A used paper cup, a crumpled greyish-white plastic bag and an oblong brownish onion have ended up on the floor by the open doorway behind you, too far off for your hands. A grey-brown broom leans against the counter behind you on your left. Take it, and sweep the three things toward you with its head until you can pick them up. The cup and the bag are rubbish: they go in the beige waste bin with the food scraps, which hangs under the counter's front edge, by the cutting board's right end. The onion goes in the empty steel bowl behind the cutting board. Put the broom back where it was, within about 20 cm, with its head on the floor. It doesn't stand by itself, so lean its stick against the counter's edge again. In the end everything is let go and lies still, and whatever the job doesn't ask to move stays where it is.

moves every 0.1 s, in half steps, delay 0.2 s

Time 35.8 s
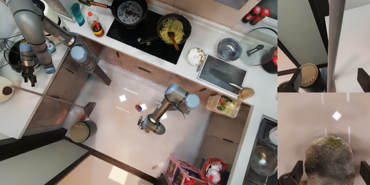C581 R517999210500600501550499587087 L274761313472554420414523546087

L504398552
L503428537
L501450525
L500480511
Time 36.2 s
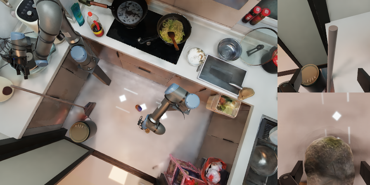C581 R517999210500600501550499587088 L275743322472554420414523546087

L499490504
hold
hold
R500500500500500500460
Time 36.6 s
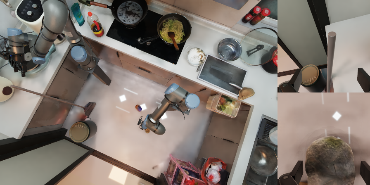C581 R517999210500600501550499587088 L275740323472554420414523546087

R500500500500500500460
R500500500500500500460
R500500500500500500460
R500500500500500500460
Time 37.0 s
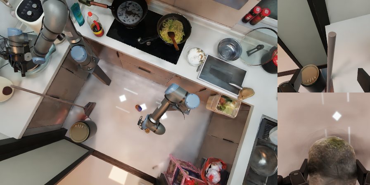C581 R517999210500600501550499587061 L275740323472553420414523546087

R500500500500500500460
R500500500500500500460
hold
hold
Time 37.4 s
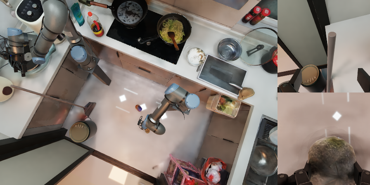C581 R517999210500600501550499587061 L275740323472553420414523546087

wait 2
R500484500
R500466500
R499416498
R499380496
R513352483498496501490
R527354469498494501490
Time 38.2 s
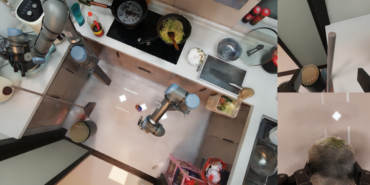C581 R517987210500600501550499587061 L275740323472553420414523546087

R552360449500490500490
R564368436500488500490
R557402445500488500490
R539430462500492500490
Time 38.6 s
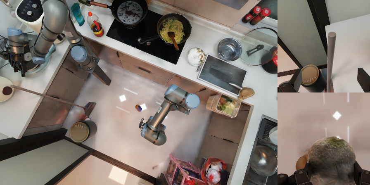C581 R525961202500600501545499589061 L275740323472553420414523546087

R518470485
R508486493
hold
hold
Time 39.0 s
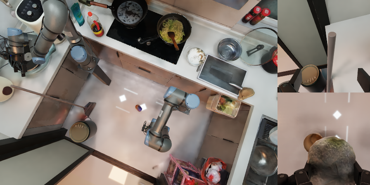C581 R530952198500600501542499591061 L275740323472553420414523546087

hold
R511490490500496500490
R522478479500492500490
R554448455500482500490
R575426438498476501490
R605404421498468501490
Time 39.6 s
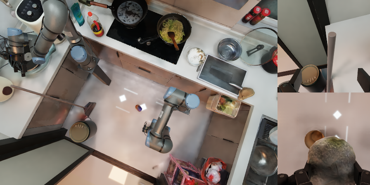C581 R534949195500600501538499593061 L275740323472553420414523546087

R615396420500466500490
R628390424500464500490
R630390431500464500490
R637390444500462500490
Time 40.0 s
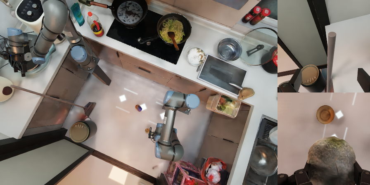C581 R555930180500600501517500598061 L275740323472553420414523546087

R639390449500462500490
R644390462500464500490
R644392469500464500490
R646390481500464500490
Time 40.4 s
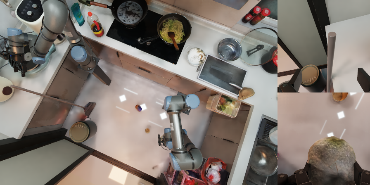C581 R583908170500600500491500600061 L275740323472553420414523546087

R647390489500462500490
R649390501500464500490
R648392508500464500490
R646392521500464500490
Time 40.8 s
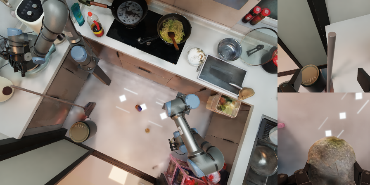C581 R607890168500600500471500596061 L275740323472553420414523546087

R646392528500462500490
R644390539500462500490
R641390547500464500490
R636390559500464500490
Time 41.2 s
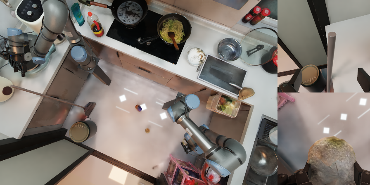C581 R634870173500600500449500586061 L275740323472553420414523546087

R635392566500464500490
R627392575499464498490
R623392581500464500490
R615392592500464500490
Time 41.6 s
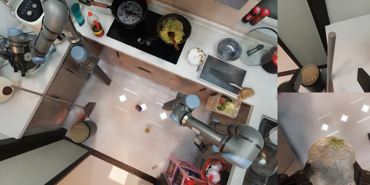C581 R658850184500600500431500572061 L275740323472553420414523546087

R613392599500462500490
R603394607499464498490
R600396610500466500490
R600414617500474500490
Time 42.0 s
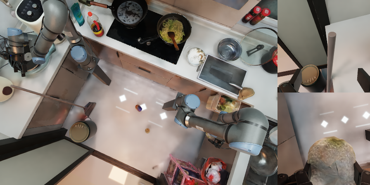C581 R681828205500600500414500552061 L275740323472553420414523546087

R603428620500480500490
R608452620500488500490
R610462620
R614474620
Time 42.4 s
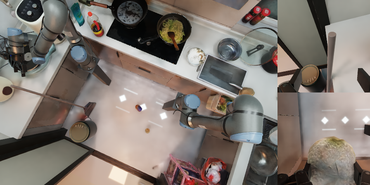C581 R698817223500600500409500542061 L275740323472553420414523546087

R612476621
R605486617
R596496612
R574522592
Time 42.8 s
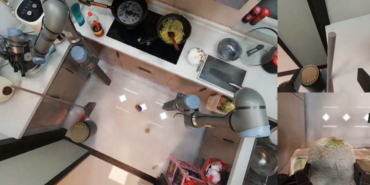C581 R718812245500600500409500541061 L275740323472553420414523546087

R558540577
R531556550
R519560534
R505562513
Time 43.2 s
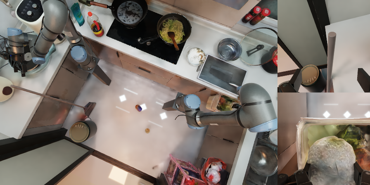C581 R730819261500600500409500541061 L275740323472553420414523546087

R500560506
R498556501
R498556501
R498552501
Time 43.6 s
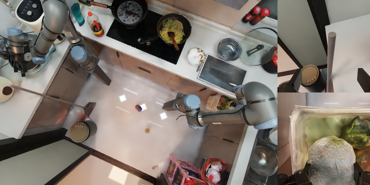C581 R731829262500600500409500541061 L275740323472553420414523546087

R498550501
R498536501
R498526501
R500510500
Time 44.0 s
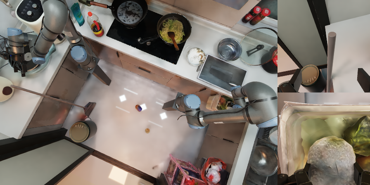C581 R730837262500600500409500541061 L275740323472553420414523546087

R500506500
hold
hold
R500502500500500500520
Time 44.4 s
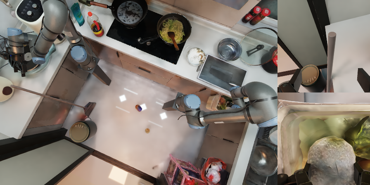C581 R731838262500600500409500541061 L275740323472553420414523546087

R500500500500500500520
R500500500500500500520
R498500501500500500514
R500492500
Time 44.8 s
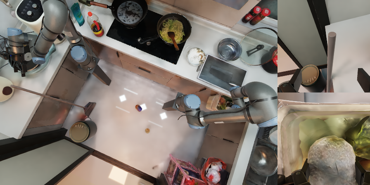C581 R731838262500600500409500541080 L275740323472553420414523546087

R500484500
R500458500
R500438500
R500410500500500500507
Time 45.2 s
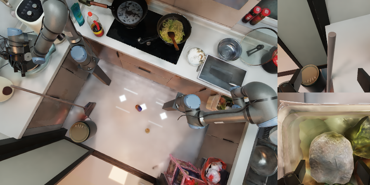C581 R730836262500600500409500541081 L275740323472553420414523546087

R498398501500500500507
R500388500500500500507
R503388501
R503412501
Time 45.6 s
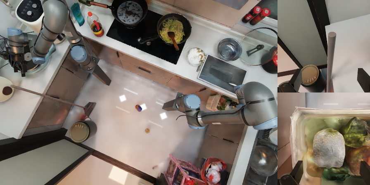C581 R730818262500600500409500541088 L275740323472553420414523546087

R503438501
R500472500
R500486500
hold
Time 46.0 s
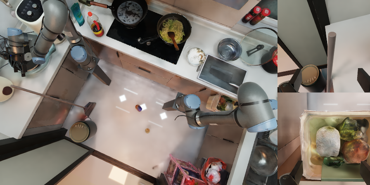C581 R730806262500600500409500541088 L275740323472553420414523546087

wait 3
R491500486
R485502471
R463502435
R448502410
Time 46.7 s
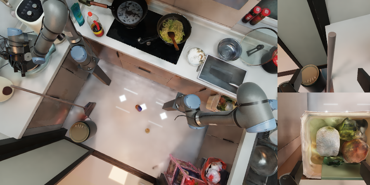C581 R728806258500600500409500541088 L275740323472553420414523546087

R421502382
R409502373
R393504371
R388504379
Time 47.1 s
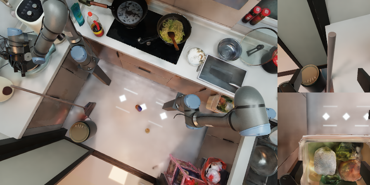C581 R716806240500600500409500541088 L275740323472553420414523546087

R384514387
R384520391
R393546394
R400564394
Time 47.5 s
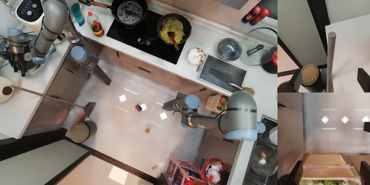C581 R696809219500600500409500541088 L275740323472553420414523546087

R408592395502498499500
R411602396
R409610403500496500500
R404610407
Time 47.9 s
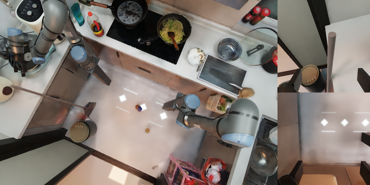C581 R678823199500600500408500540088 L275740323472553420414523546087

R396610414
R393610416
R389608423500498500500
R387610429
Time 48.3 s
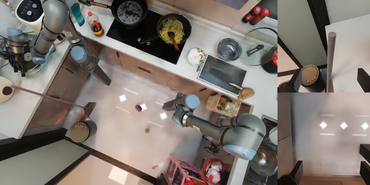C581 R660842183500600500408500539088 L275740323472553420414523546087

R382608439500496500500
R379608444
R374608452
R372610457500498500500
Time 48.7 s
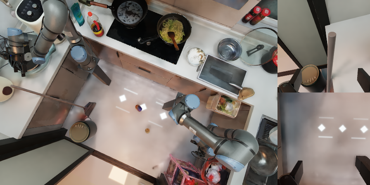C581 R636865170500600500407500537088 L275740323472553420414523546087

R369610467
R367608474502496499500
R367608485
R364608490
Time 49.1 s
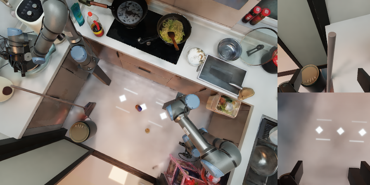C581 R615882164500600500407500536088 L275740323472553420414523546087

R365608498500498500500
R363606505
R365606515
R365608522500498500500
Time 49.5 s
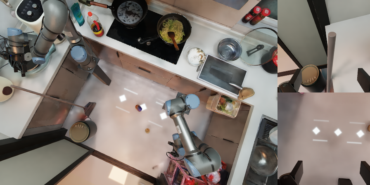C581 R590901163501600500406500535088 L275740323472553420414523546087

R368608529
R368608535
R372606545500498500500
R372608553
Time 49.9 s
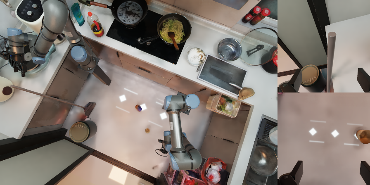C581 R565920167500600500406500534088 L275740323472553420414523546087

R378608562500496500500
R380608567
R394608566
R406610564
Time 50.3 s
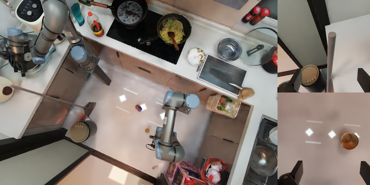C581 R542940177500600500405500532088 L275740323472553420414523546087

R437614549
R456618537500498500500
R483612519
R493602511
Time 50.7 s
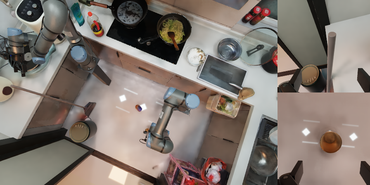C581 R529960186500600500405500532088 L275740323472553420414523546087

R501572504
R502550506
R501522504
R501512504
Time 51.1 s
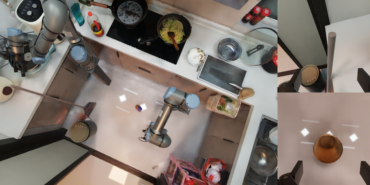C581 R528974187500600500405500531088 L275740323472553420414523546087

R501504504
hold
R501502504
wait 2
R502512499
R501522497500504500500
R501544496
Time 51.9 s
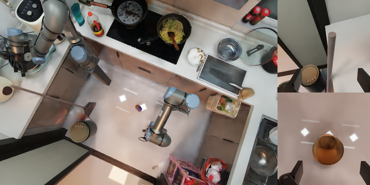C581 R528976187500600500405500531088 L275740323472553420414523546087

R502558493502506499500
R502564495
R501560497
R500544500
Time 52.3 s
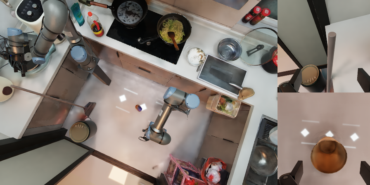C581 R528987186501600501406500534088 L275740323472553420414523546087

R500530500
R500512500
R500506500
hold
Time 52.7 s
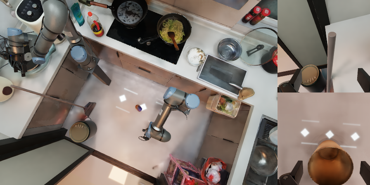C581 R528992186501600501406500534088 L275740323472553420414523546087

hold
hold
hold
R500500500500500500460
R500500500500500500460
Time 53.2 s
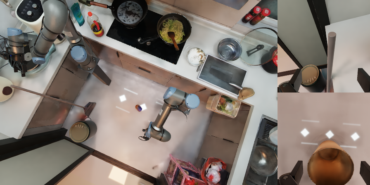C581 R528992186501600501406500534088 L275740323472553420414523546087

R500500500500500500460
R500500500500500500460
R500500500500500500460
R500500500500500500460
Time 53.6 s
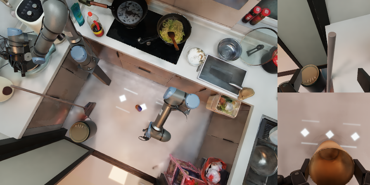C581 R528992186501600501406500534069 L275740323472553420414523546087

R500500500500500500460
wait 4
R500486500
R500472500
R499432498
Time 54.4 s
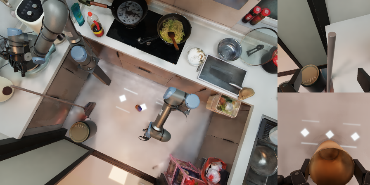C581 R528992187501600501406500534069 L275740323472553420414523546087

R497400492
R504372501
R509366507
R523372522
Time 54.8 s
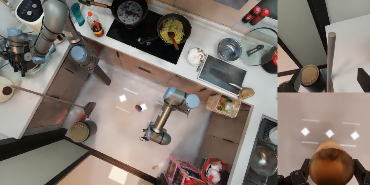C581 R528976187501600501406500534069 L275740323472553420414523546087

R531382531
R530416530
R520440520
R508472505
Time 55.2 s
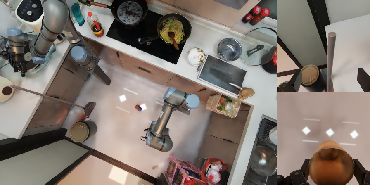C581 R533955193501600501406501534069 L275740323472553420414523546087

R503486501
R498498494
R499498496
R499498496
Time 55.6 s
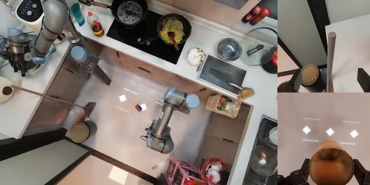C581 R535952194501600501406500534069 L275740323472553420414523546087

R499498496
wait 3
R511488490
R523476481
R554446461
R574426445500502500490
R601402431
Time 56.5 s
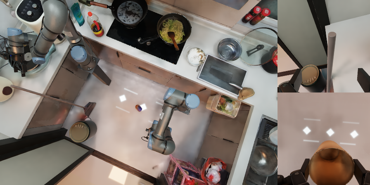C581 R538948191501600501406500534069 L275740323472553420414523546087

R611394430
R623386436501502502490
R627386441
R631386450
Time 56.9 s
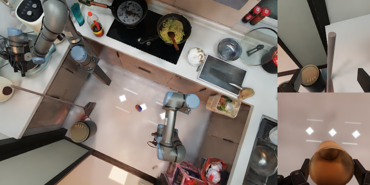C581 R561926177500600501407500536069 L275740323472553420414523546087

R634388458
R635388468500502500490
R640386475
R639386485
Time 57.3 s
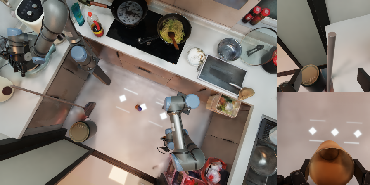C581 R583908170500600501407499536069 L275740323472553420414523546087

R640388492500502500490
R639388502
R640388511
R640388521
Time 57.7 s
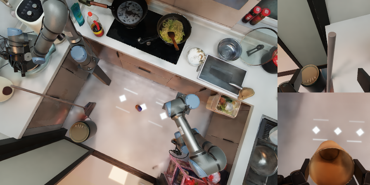C581 R608887168500600501407499538069 L275740323472553420414523546087

R638388528500502500490
R635388538
R634386545
R631388555500502500490
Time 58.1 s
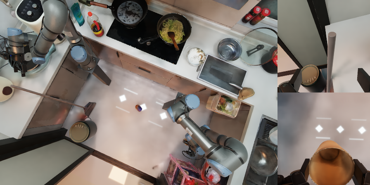C581 R637864174500600501408499538069 L275740323472553420414523546087

R627388562
R620388571
R617386576500502500490
R612388585
